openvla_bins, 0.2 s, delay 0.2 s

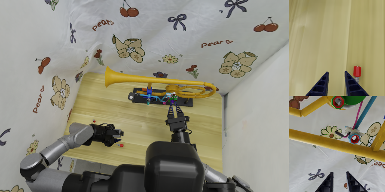R 154 40 1084, -10 -91 39, -94 21 26, 20. L -143 246 1216, 62 27 73, -4 95 -31, 25. Camera 1292, 1 -41 -91

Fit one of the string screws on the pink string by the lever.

128 128 128 128 128 128 50 125 133 129 126 126 133 71
